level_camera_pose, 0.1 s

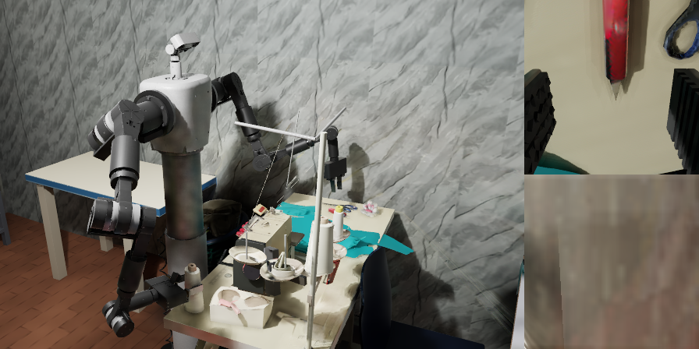R -237 885 1355, 74 11 66, 66 -1 -75, 80. L 364 846 2120, 12 99 -12, 71 0 70, 42. Camera 984, 0 34 94, 100 0 0
R441721589574511566566499425080 L591711780512599488571500570042

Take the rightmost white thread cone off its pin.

R439721586574511566566499425080 L591712780512599488571500570042
